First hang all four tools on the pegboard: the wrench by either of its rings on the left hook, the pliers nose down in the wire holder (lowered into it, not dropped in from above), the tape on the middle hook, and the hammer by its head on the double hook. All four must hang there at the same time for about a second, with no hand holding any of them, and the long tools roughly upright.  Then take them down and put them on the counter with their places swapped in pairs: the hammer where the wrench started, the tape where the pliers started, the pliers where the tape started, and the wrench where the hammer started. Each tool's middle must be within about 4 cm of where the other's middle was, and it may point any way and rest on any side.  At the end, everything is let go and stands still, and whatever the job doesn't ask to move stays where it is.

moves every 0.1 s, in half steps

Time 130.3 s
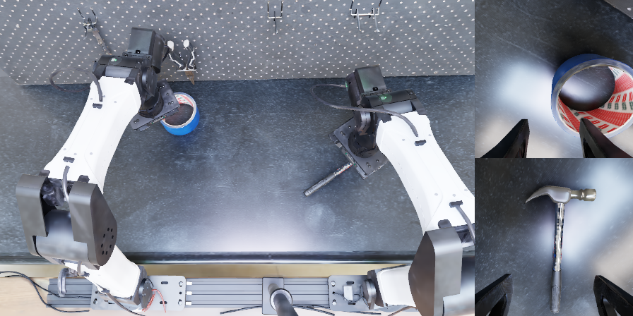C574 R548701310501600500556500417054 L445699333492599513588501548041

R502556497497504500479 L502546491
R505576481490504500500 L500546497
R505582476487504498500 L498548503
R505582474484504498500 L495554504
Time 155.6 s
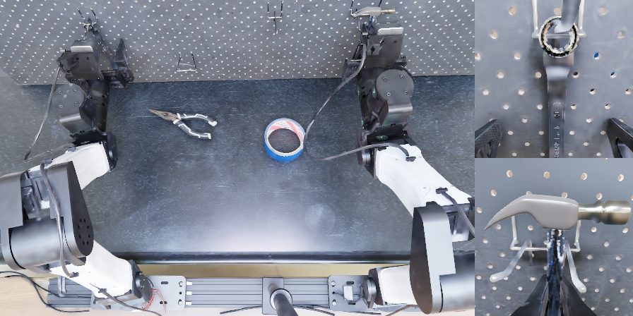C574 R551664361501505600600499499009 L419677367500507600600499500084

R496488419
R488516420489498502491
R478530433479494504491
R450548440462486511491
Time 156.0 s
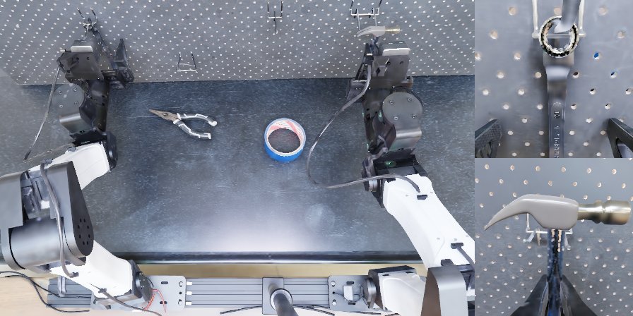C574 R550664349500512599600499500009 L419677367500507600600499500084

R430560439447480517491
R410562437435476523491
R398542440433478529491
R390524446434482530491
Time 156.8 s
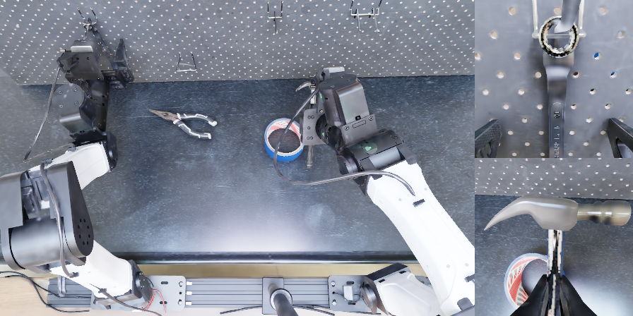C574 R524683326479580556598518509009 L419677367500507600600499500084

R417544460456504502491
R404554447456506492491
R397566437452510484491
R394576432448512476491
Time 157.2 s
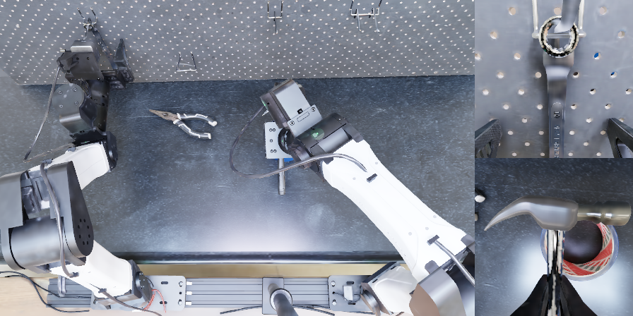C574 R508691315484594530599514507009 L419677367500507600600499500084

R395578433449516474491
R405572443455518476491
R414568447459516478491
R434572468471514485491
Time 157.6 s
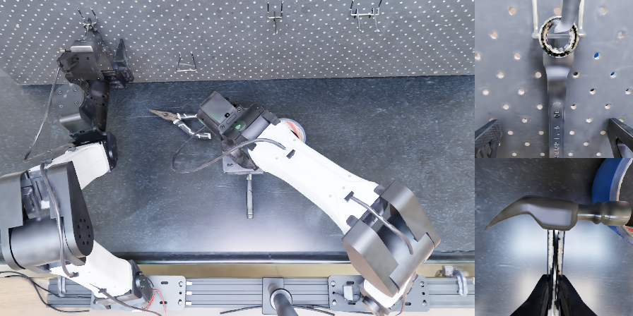C574 R492702305499600506600501501009 L419677367500507600600499500084

R445578483482510491491
R470572490488508493491
R479564494492506497491
R488552496497504498491
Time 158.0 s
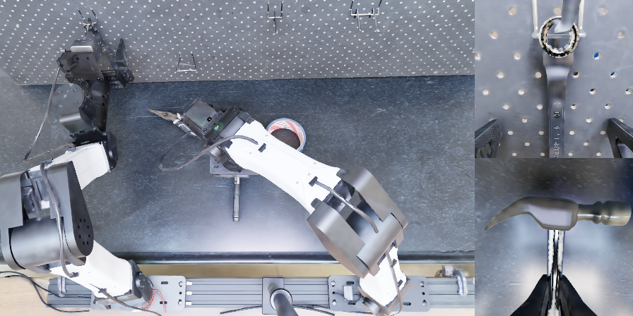C574 R487710306500600502600500498009 L419677367500507600600499500084

R494550491495502496491
R503546482493500492491
R510544477490500490491
R511540476490500490491
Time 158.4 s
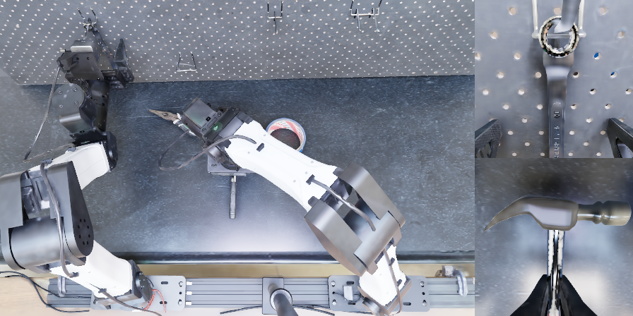C574 R486711307498600503600502497009 L419677367500507600600499500084

R510538477490500490491
R510538477490500490491
R510538477492500491491
R510532480493500492491
R504518488495500496491
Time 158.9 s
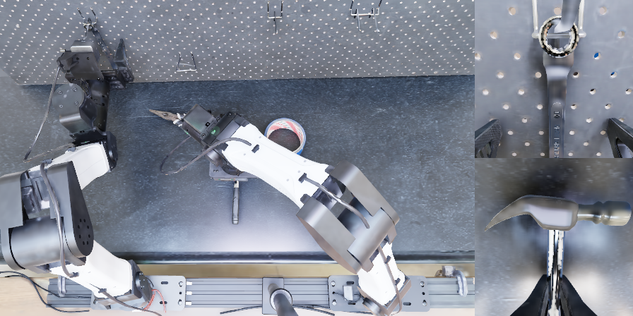C574 R487716304502600499600498497009 L419677367500507600600499500084

R500506497
hold
hold
hold
R500500500500500500533 L500500500500500500460
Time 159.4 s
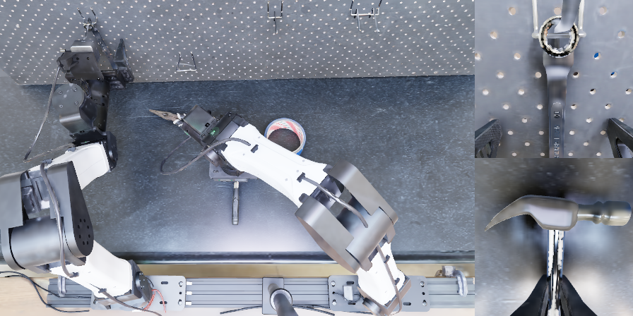C574 R487716304502600499600498497015 L419677367500507600600499500073

R500500500500500500533 L500500500500500500460
R500500500500500500521 L500500500500500500460
L500500500500500500460
L500500500500500500467
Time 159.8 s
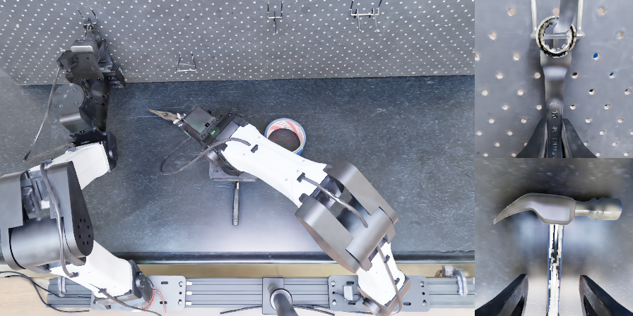C574 R487716304502600499600498497041 L419677367500506600600499500012

L500502500500500500488
L500502500500500500489
L500502500500500500489
L500494487
R500498500 L501488476
L499486462
R500496500 L500482447
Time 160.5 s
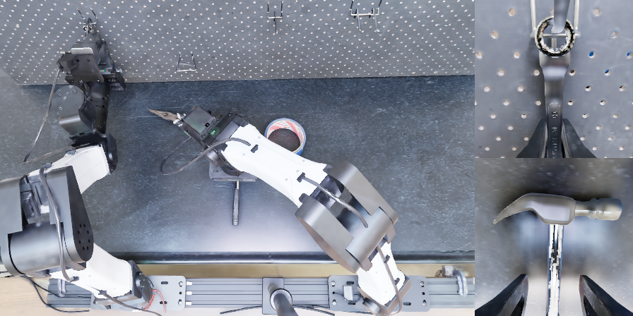C574 R487716304502600499600498497041 L420676365500507600600499500012

R500480500 L498476443
R500464500 L498472443
R509440504503502502500 L500474434
R512416511508502509500 L501480423
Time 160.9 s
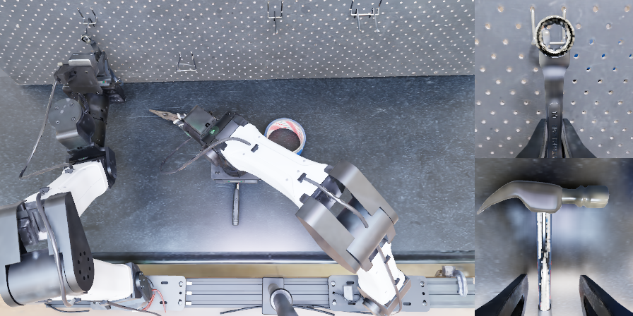C574 R489714302505600496600495497041 L421673357500507600600498500012

R547408518520508520500 L529486426492504491490
R577410521529512527500 L553496437479510481490
R622424515532514527500 L591496443470516467490
R641438509533514523500 L625494445467520457490
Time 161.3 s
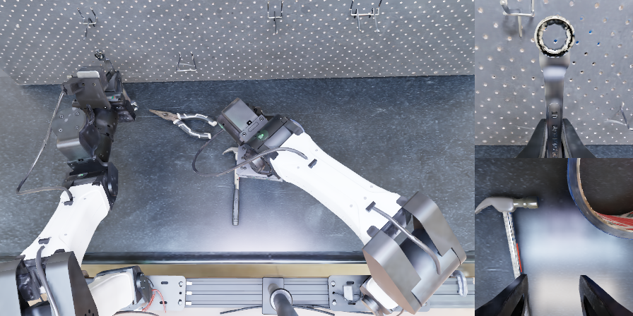C574 R503702304491599511599510488041 L432676346509526596599487495012

R648446507535512517500 L638490447462516454490
R646448506539510515500 L635482455461510455490
R646452506542508507500 L631472464460504460490
R646456506544508501500 L628476467459500461490
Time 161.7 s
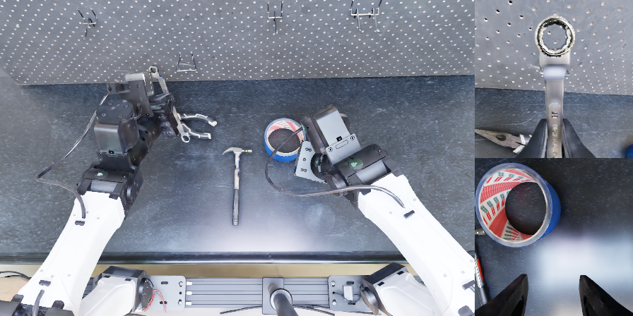C574 R528694306485593534595523479041 L458680336527553581593465491012

R645460505546506492500 L627486466457496467490
R646464503547506488500 L628500467453494472490
R644466502544506478500 L628518467447492480490
R643468501542506472500 L630526468447490484490
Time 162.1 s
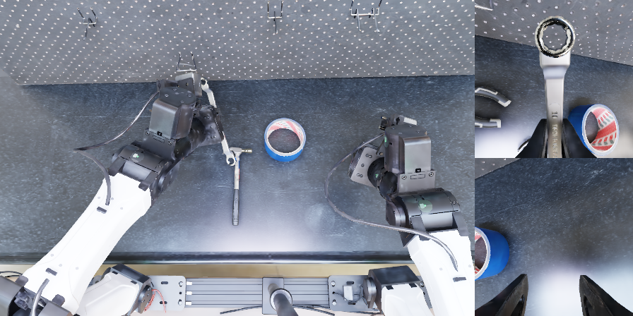C574 R554688307496580559593525473041 L482683327536572559589455500012

R641472499538506466500 L631528469449486491490
R642476498536506462500 L631530469450484497490
R631482497530504457500 L631538469452482504490
R621486496524504455500 L631544469454482508490
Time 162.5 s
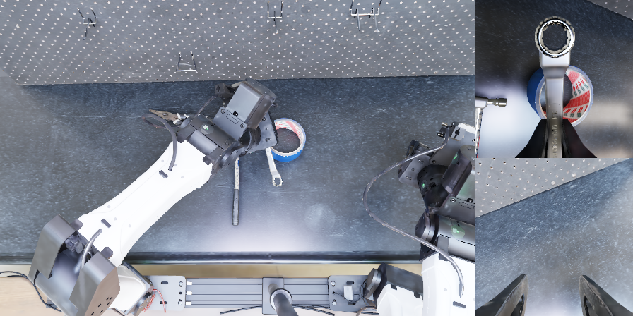C574 R580683309518564575592515465041 L506691319532589533591461515012

R596490496517502461500 L630550468458482516490
R582494495513502467500 L630554468461482521490
R554498496507498475500 L627556471467484523490
R536500495503498482500 L622560475471484525490
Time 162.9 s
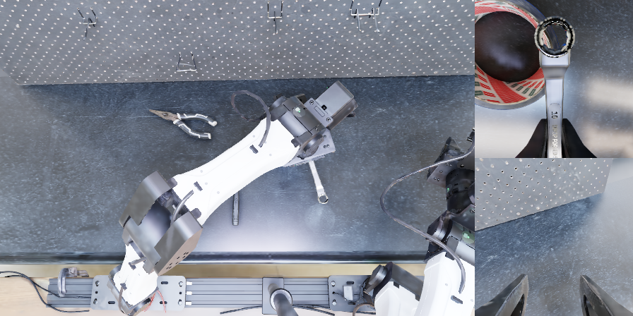C574 R594681309532552579592503461041 L528701311516598510595482525012

R515504497501496488500 L596564490481486518490
R507502498500496493500 L575570504493486510490
R502502497498496496500 L536560509496490505490
L514550511499492502490
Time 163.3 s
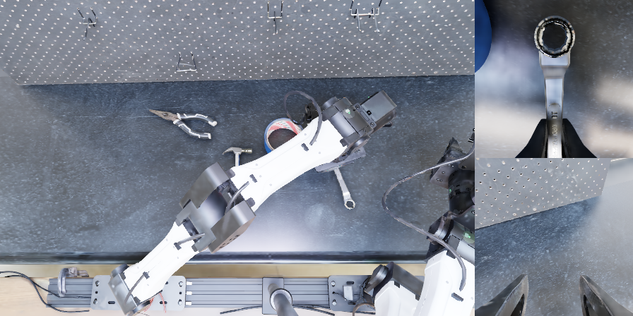C574 R596681309532551580592501462041 L540711310510599504595489530012

L501538508502494501490
R501496498 L500536507
L487534500498496506490
L482530497497496508490
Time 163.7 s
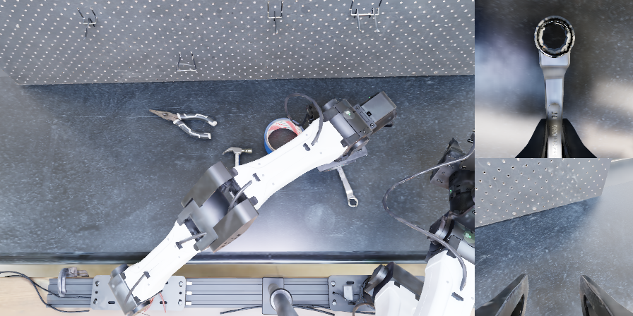C574 R596681309532551580593500463041 L542713312512599506594486531012

L485528496497498508490
L484526498497498508490
L486526499497498508490
L486526499497498508490
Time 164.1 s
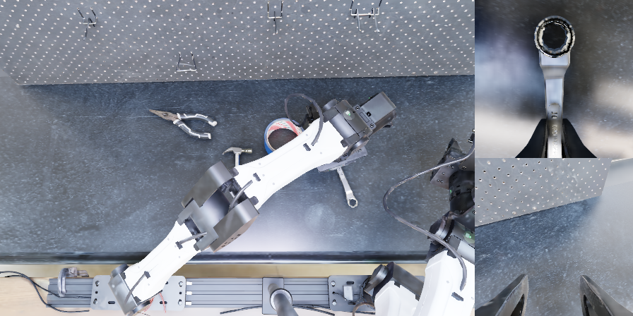C574 R596682309532551580593500463041 L542714312512599505594487531012

L487524498497498508490
L488516499498498506490
L492506501
L494502501
